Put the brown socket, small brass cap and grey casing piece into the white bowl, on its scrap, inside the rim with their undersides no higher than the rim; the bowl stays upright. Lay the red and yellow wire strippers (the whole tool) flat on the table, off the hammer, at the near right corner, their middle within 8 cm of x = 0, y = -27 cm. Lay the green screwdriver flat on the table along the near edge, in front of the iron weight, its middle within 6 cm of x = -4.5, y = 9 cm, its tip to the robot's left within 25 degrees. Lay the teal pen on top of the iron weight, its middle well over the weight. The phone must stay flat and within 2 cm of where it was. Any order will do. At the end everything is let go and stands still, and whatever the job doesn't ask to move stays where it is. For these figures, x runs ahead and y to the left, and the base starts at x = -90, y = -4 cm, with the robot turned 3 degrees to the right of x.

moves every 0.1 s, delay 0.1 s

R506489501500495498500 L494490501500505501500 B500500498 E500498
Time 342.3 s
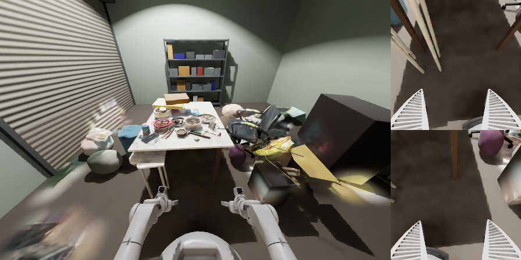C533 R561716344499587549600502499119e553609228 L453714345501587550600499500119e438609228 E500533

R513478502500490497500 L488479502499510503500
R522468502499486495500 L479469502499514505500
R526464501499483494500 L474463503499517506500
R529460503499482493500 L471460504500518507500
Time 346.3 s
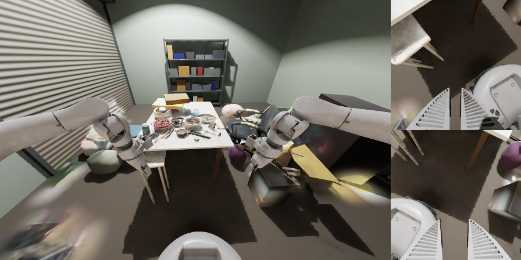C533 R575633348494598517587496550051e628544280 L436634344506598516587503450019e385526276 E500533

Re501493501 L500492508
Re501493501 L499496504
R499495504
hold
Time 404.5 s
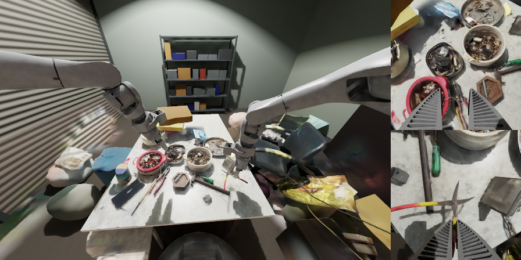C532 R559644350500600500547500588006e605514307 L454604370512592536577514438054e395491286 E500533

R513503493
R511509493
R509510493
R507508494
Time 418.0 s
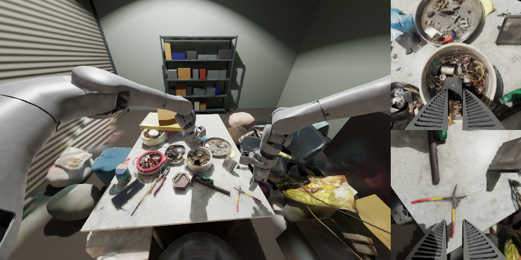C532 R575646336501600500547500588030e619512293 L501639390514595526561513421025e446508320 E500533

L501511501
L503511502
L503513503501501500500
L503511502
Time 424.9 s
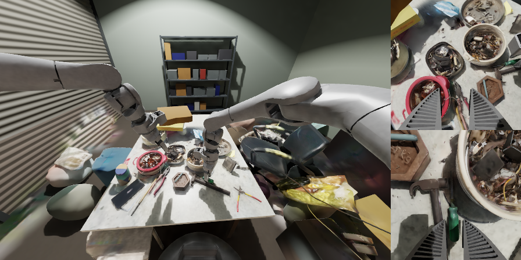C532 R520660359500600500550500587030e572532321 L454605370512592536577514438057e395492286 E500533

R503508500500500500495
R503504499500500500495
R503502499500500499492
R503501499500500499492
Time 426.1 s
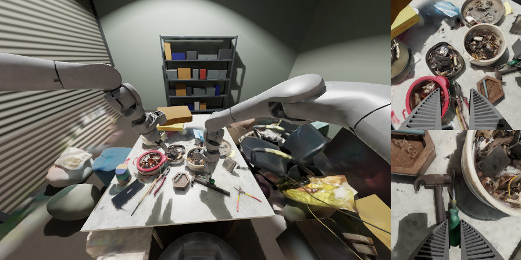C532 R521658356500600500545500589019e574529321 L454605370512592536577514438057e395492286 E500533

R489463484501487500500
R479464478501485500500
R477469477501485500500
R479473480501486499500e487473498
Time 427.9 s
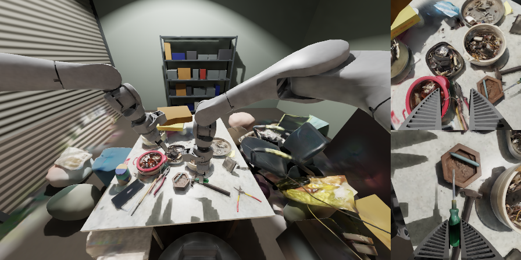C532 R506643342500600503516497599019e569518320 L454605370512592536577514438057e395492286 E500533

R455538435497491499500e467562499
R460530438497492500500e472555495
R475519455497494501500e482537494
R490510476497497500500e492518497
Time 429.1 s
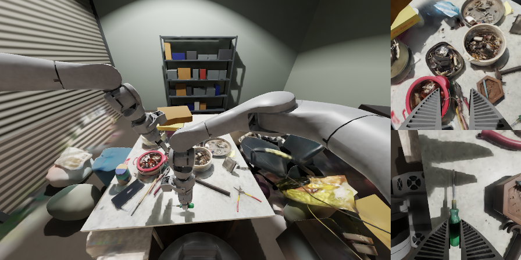C532 R488656318500600500504500600019e556541320 L454605370512592536577514438057e395492286 E500533

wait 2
R500506499
R500512499
R500514498e495494501
R498513498e494489501
R495506503
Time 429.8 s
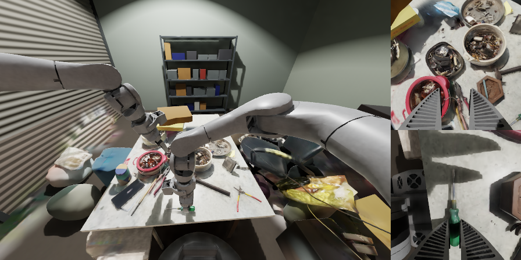C532 R489661317501600499504501600019e556542320 L454605370512592536577514438057e395492286 E500533

R497506503
R499505503501500501520
R499503501501500501520e498495501
R499501500500500500513e498495501
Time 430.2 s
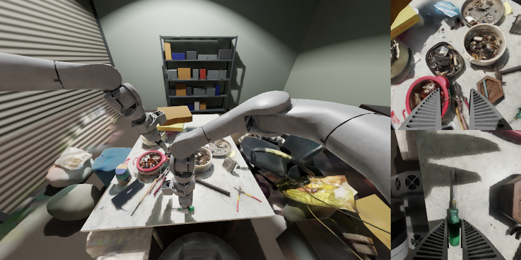C532 R489663318500600500504500600031e555540320 L454605370512592536577514438057e395492286 E500533

R498499501
R498499501
hold
hold
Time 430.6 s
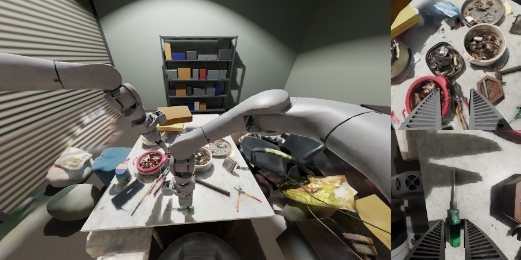C532 R488663317500600500504500600038e554539320 L454605370512592536577514438057e395492286 E500533

R500488500
R500477500
R505469502501500500505
R510466502501500500505e509463504
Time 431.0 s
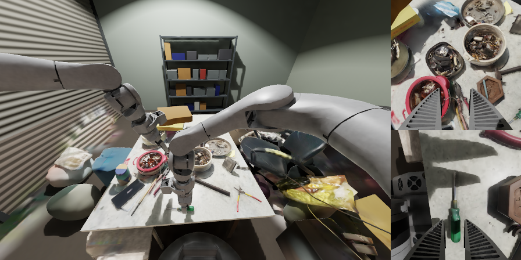C532 R488657317500600500504500600038e555535320 L454605370512592536577514438057e395492286 E500533

R517466503500500500513e514459503
R519466505501500500511
R520470504501501500514
R518473503501501500509
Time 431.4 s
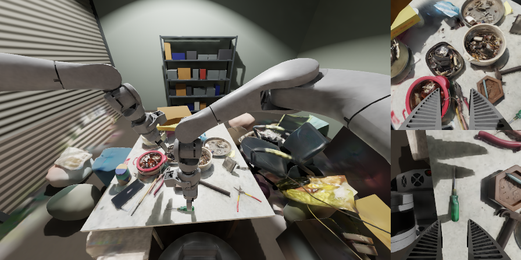C532 R495644317500600500504500600053e560522321 L454605370512592536577514438057e395492286 E500533

R512484502500500500505
R505494501e503489499
Re499492499
hold
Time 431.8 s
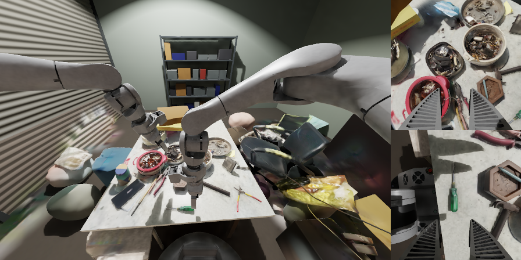C532 R499639317500600500504500600059e565517321 L454605370512592536577514438057e395492286 E500533

hold
hold
hold
hold
hold
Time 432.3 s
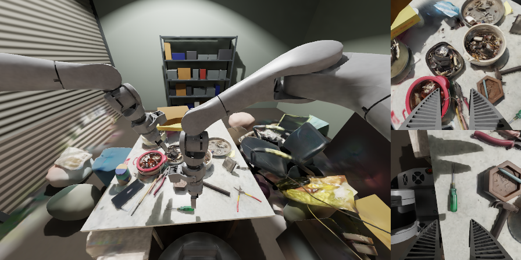C532 R498639317500600500504500600059e564516321 L454605370512592536577514438057e395492286 E500533

hold
hold
hold
hold
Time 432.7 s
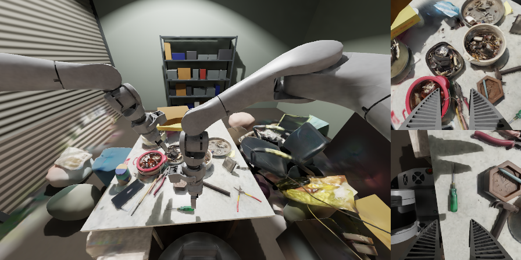C532 R498639317500600500504500600059e564516321 L454605370512592536577514438057e395492286 E500533

hold
hold
hold
hold
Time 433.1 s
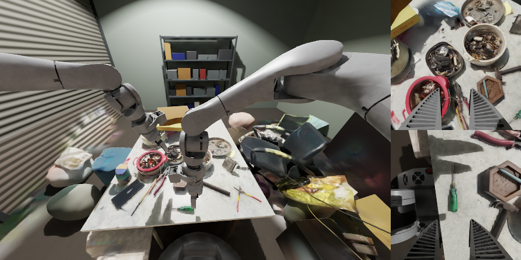C532 R498639317500600500504500600059e564516321 L454605370512592536577514438057e395492286 E500533

hold
hold
hold
hold
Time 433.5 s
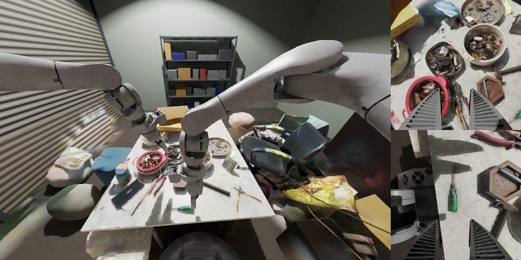C532 R498639317500600500504500600059e564516321 L454605370512592536577514438057e395492286 E500533

done
